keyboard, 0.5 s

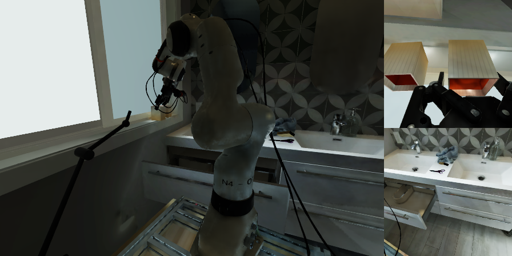R -218 128 1100, -45 89 13, -29 -1 -96, 83. Camera 324, 0 23 97, 100 1 0

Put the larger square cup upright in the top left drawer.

> x10
